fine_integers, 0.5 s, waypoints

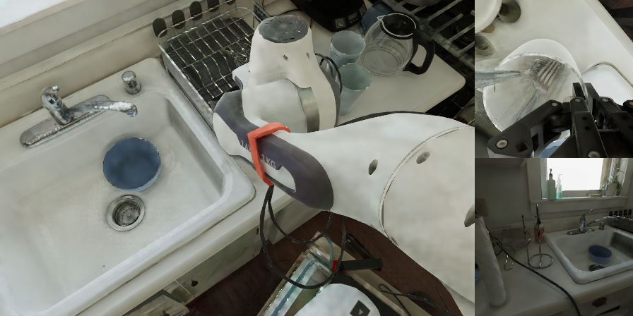R 292 -301 134, 1 0 -100, -47 88 -1, 5. Camera 106 34 816, 28 -36 -89, -78 -63 0
29165,-30073,13421,-7521,30433,-74,468

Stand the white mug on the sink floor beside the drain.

31824,-23032,18137,-7531,30490,-79,9
